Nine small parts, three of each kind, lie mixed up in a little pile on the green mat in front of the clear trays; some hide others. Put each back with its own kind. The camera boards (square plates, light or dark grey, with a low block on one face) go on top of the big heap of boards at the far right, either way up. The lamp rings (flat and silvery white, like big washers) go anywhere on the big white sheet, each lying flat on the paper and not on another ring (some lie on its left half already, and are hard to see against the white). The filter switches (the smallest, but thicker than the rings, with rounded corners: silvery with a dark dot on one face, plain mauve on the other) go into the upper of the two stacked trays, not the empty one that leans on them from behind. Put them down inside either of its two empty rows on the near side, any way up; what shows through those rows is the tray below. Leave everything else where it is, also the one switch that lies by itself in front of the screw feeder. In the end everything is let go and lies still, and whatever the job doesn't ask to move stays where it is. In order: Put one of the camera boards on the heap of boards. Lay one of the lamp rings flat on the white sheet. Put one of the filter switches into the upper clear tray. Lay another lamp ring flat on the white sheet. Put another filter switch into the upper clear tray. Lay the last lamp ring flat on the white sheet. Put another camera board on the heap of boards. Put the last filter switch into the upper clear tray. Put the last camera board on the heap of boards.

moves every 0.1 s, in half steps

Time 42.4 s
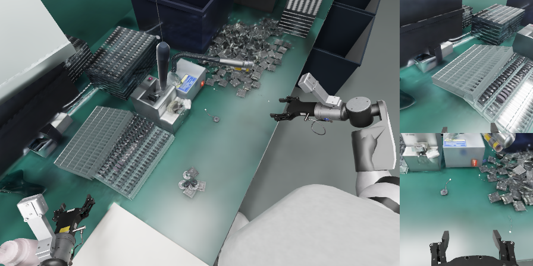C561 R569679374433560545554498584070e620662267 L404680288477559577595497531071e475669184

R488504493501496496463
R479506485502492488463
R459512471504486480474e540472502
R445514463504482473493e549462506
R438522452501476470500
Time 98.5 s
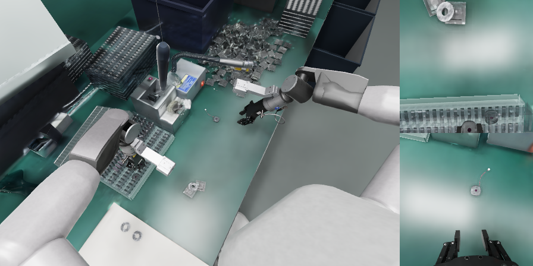C561 R539695372452587514529500596034e630607318 L444700325497600502451500413024e437593254

L500526500e496528499
L503532500
L503522500501500498514
L501514498500500500512
L501506496498500499508
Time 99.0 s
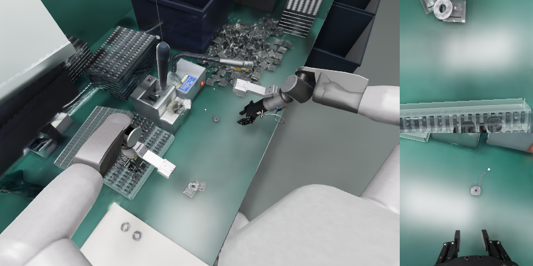C561 R539695372452587514529500596034e630607318 L444705325497600502450500413034e437598254

hold
hold
hold
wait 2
L500470500
L500440500
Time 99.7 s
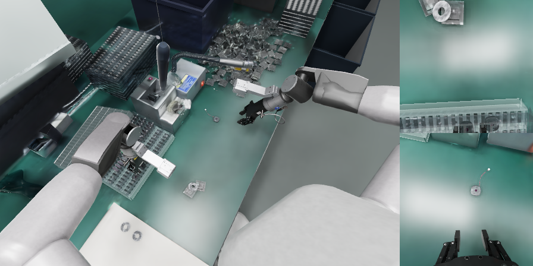C561 R539695372452587514529500596034e630607318 L445702324497600501451499413035e437597253

L527440499497490500509
L554460490494482501509
L556480492496488499506
L557492490493488499500
L564502485490482500500
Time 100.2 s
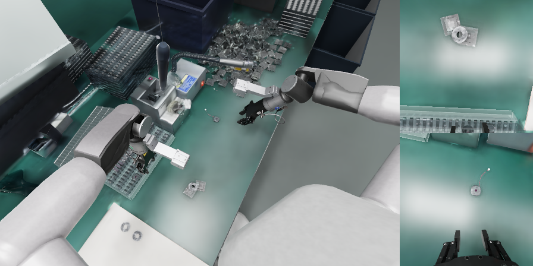C561 R539695372452587514529500596034e630607318 L455695321498600495464494407043e438592254

L578506484490482500500
L554506487493488499500e522490521
L554506487493488499500e526490522
L554506485491480505500
L570508480489480504500
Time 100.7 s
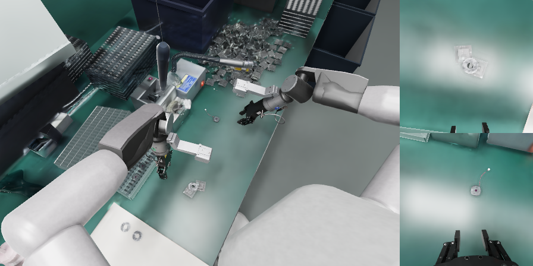C561 R539695372452587514529500596034e630607318 L471697317498599486481486403043e444591260

L574510483489482501500
L567510485490484500500
L556510489493486502500
L538506492496490502500
L532506493497494500500
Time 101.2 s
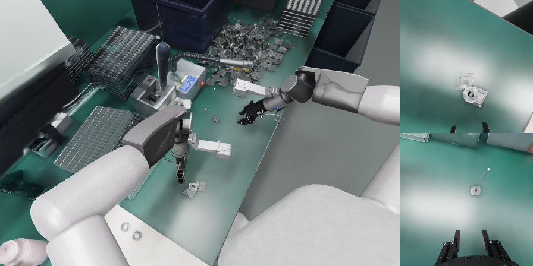C561 R539695372452587514529500596034e630607318 L484699314499598479494479402043e450594264

L528506494497494500500
L528506494497496500500
L522504495497496500500
L518504497
L517502498497496500500
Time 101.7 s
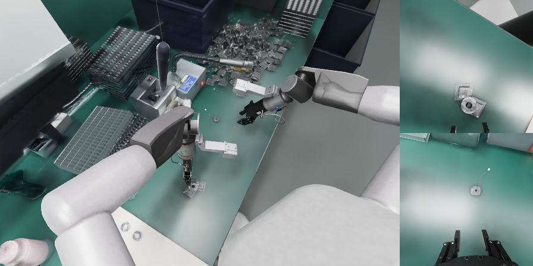C561 R539695372452587514529500596034e630607318 L489700312500597477498477403043e452595266

L514502499e514496509
L514502499500498500500
L508504499500498503500
L507502498
L504502498
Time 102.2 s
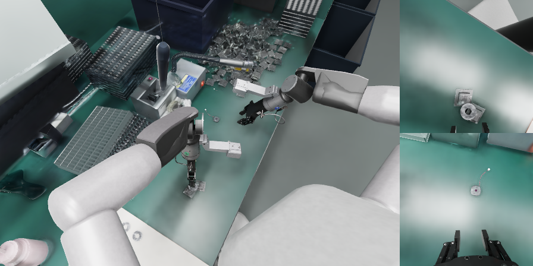C561 R539695372452587514529500596034e630607318 L491701312500597476500476403043e454595267

hold
hold
L500512497497508500500
L499522494497516500500
L498532490494522501500
L496536489494526501500
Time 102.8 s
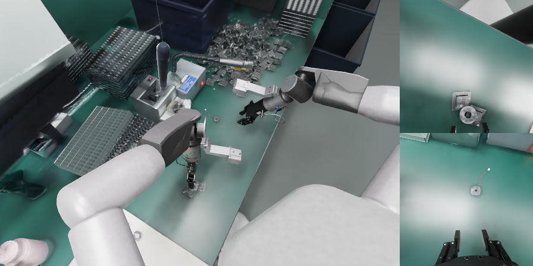C561 R539695372452587514529500596034e630607318 L491705311497596474488474404043e456598268

L498538490496518502500
L499536489497508500500
L499528492
L497522495
L497516497e491520495
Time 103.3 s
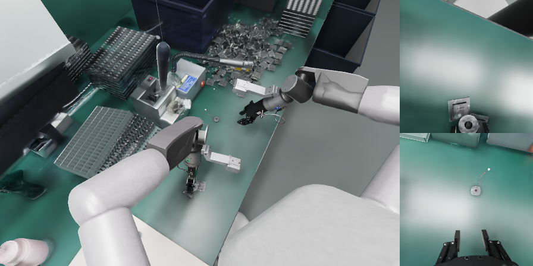C561 R539695372452587514529500596034e630607318 L490712309495596473483472406043e458602269

L498514496e491520495
L503508497
L502502501
L500498503502500501481
L500498503502500501481
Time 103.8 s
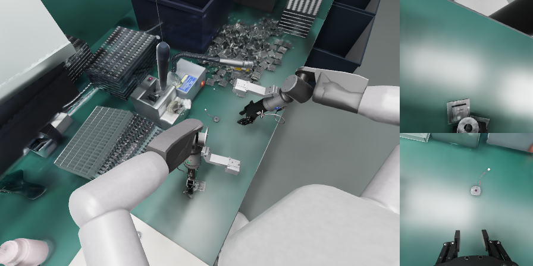C561 R539695372452587514529500596034e630607318 L490714308495596472483472406035e457604269

L502498501501500498487
L500498503501500498492
L500500500500500500492
L502500501500500500492
L502488504
L501476506
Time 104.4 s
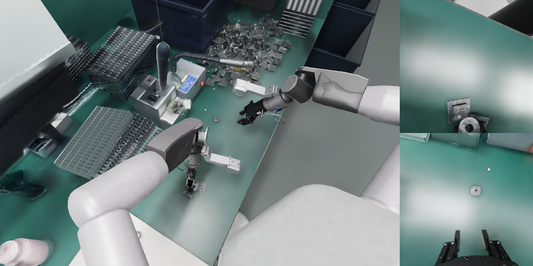C561 R539695372452587514529500596034e630607318 L490713308495596473483472406033e457604269

L502462507
L501454506
L499448504
L499448504
L499468504
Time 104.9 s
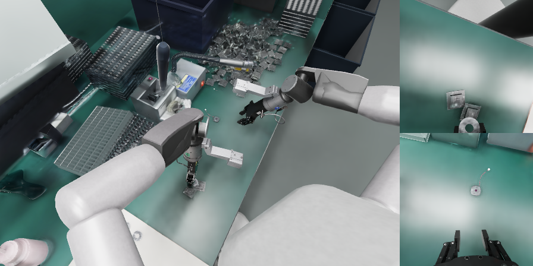C561 R539695372452587514529500596034e630607318 L491701310495596473483472406033e455597268

L499488502
hold
hold
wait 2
L486500479504500498490
L472502459507500495490
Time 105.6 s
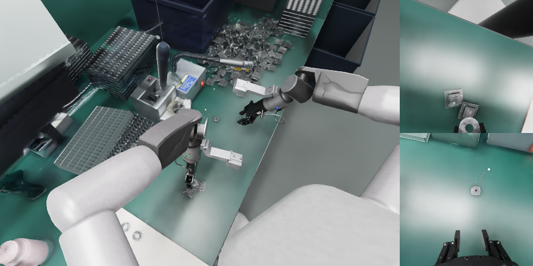C561 R539695372452587514529500596034e630607318 L490701307496597475482474405033e452595266

L460502441508500494490
L457502436508498494490
L455502432508498494490
L470502458505500497490
R494500492503496497514 L471502456505500497490
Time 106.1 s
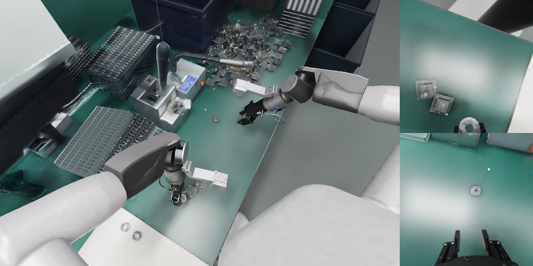C561 R539695372452587514528500596036e630607318 L481701294502598482482482403033e437591252

R488500483504492495514 L465502448508500494490
R482500478504490495509 L455504432508498494490
R489500486503494497500 L471502456505498497490
R482502478505490494500 L473502454504500495490
R475504467506484489500 L465502448508500494490
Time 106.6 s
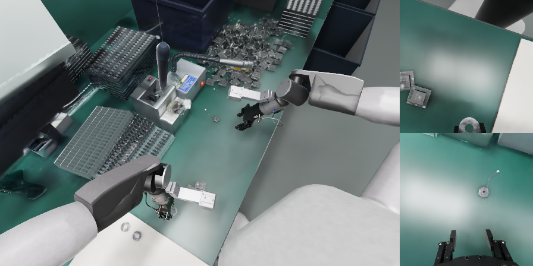C561 R535695367456589514520494598047e629608319 L473701283506599489481490402033e427589238

R464502455506480489500 L458504432508498494490e451514395
R476500470504486495500 L474502453504498495490e465522422
R476502470504486493500 L481508454505498491490
R475504464506482489500 L471512450509500492490
R461502453505476491500 L459516433509498492490
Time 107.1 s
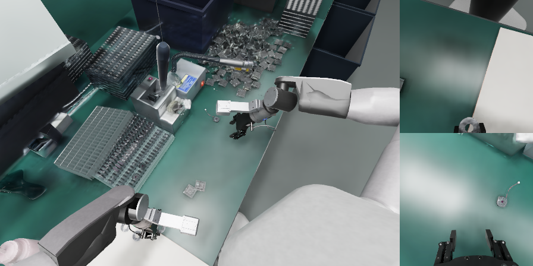C561 R529696358462592512505489599047e625609323 L464703270511599496481499402033e419592217

R475502467502486494500 L474510456505498494490e486530413
R472502464504484493500 L479526459e491544436
R466504454506476487500 L482544462
R462502451503476490500 L483542460
R461500450505476491500 L489530473e500530472
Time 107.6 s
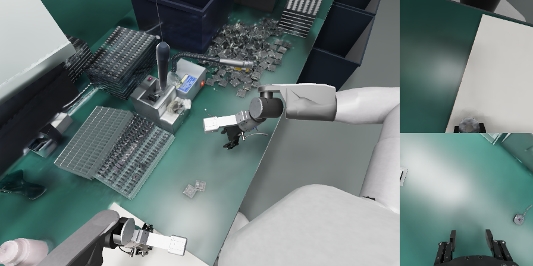C561 R522697349468594510486485598047e618612328 L458710261513599498482500402033e418598203

R461504447506474487500 L493524484e501532477
R464502452503478490500e459518521 L498518490
R463502454502476491500e455514520 L498516493
R462506446502472488500 L500516497
R467504455502478491500 L500514497
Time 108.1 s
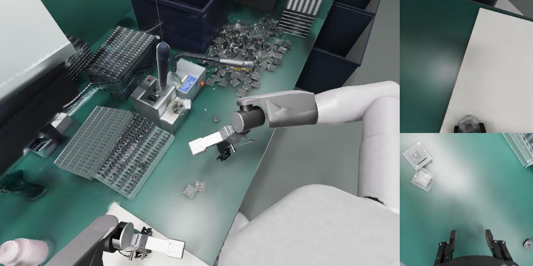C561 R513698337476597507464485592047e606614333 L457714259513599498482500402033e418602201

R465500458503478490500 L501508496499500502514e501514493
R462504448503472487500 L500504497499500502513e502514491
R464502455502478491500 L504502498500500500509
R471502463503476490500
R469504459501470486500
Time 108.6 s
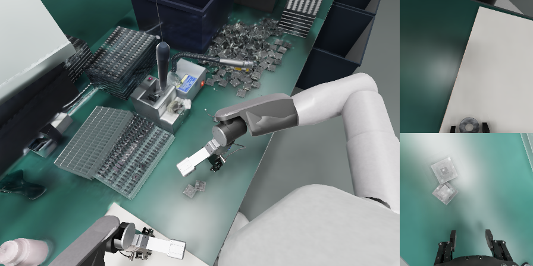C561 R506699326485599504444488582047e591613337 L457715259513599498482500402044e418603199

R458504447501466486500 L500472497
R453504446502468488500 L500444497
R468504463501478493500 L498454506
R471504466501482493500 L490462487
R471508463499482492500 L485462465
